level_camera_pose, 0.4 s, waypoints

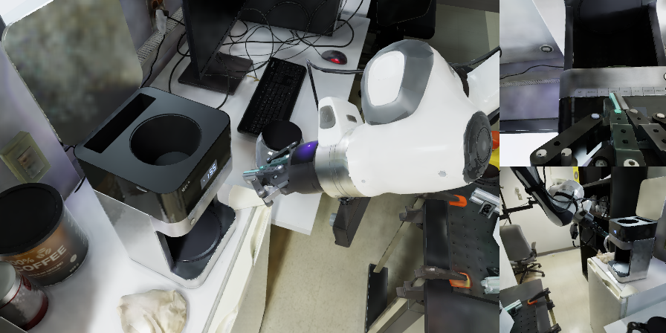R 1 487 379, -67 64 37, -49 -1 -87, 0. Camera 787, 0 77 64, 100 0 0
R500622345433564537451499413000

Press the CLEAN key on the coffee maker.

R497626344434567534454500411000
